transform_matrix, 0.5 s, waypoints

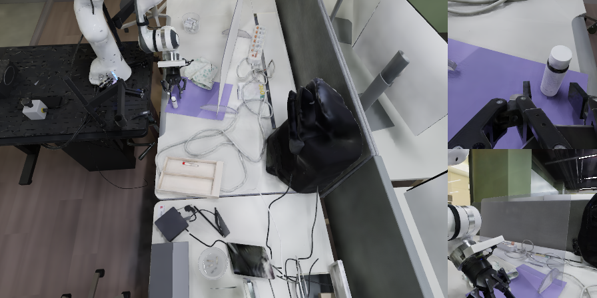R 312 -168 49, 3 -80 -60, -100 -4 0, 47. Camera 507 -1047 1150, 3 45 -89, 100 -7 0
matrix: 0.024 -0.999 0.030 0.312 -0.601 -0.038 -0.798 -0.168 0.799 0.001 -0.601 0.049; gripper: 0.047

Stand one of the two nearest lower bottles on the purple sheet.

matrix: 0.205 -0.977 0.054 0.317 -0.724 -0.189 -0.663 -0.080 0.659 0.097 -0.746 0.123; gripper: 0.046
